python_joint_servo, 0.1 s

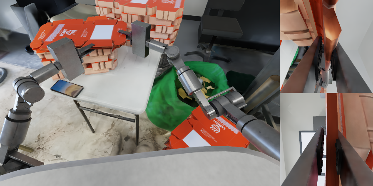R joints 156 -92 -114 -44 85 34 32, 790 13 207, 66 75 0, 0 0 -100, 9. L joints -112 -85 118 -117 -27 44 -84, 661 156 208, 73 -69 -1, 0 -1 100, 9. Torso joints 27. Base. Head -6 50. Camera 60 -9 564, 63 -7 -77, -11 -99 0
right.servo_j([2.724, -1.606, -1.982, -0.771, 1.475, 0.597, 0.560])
right.gripper.move(0.009)
left.servo_j([-1.948, -1.481, 2.054, -2.049, -0.472, 0.761, -1.473])
left.gripper.move(0.009)
torso.move(0.027)
base.move(0.000, 0.000, 0.000)
head.move(-0.105, 0.873)

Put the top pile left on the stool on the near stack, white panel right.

right.servo_j([2.720, -1.610, -1.977, -0.761, 1.486, 0.597, 0.538])
right.gripper.move(0.000)
left.servo_j([-1.946, -1.481, 2.057, -2.048, -0.471, 0.757, -1.469])
left.gripper.move(0.000)
